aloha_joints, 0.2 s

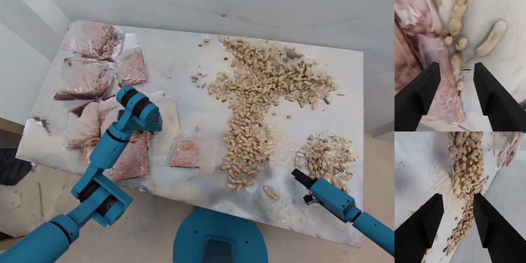R joints 109 -115 101 114 20 -94 28, 441 -231 93, 58 62 -53, 22 51 83, 33. L joints -126 -95 122 -76 -5 118 -37, 550 349 60, -3 22 -98, 12 -97 -22, 39. Camera 353 0 751, 29 18 -94, 15 -98 -14
[-2.207, -1.664, 2.121, -1.324, -0.087, 2.059, -0.645, 0.54, 1.895, -2.000, 1.771, 1.986, 0.352, -1.642, 0.482, 0.46]

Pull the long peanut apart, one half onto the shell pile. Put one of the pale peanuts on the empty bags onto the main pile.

[-2.211, -1.657, 2.138, -1.325, -0.115, 2.055, -0.662, 0.51, 1.820, -2.014, 1.802, 1.973, 0.455, -1.589, 0.804, 0.47]
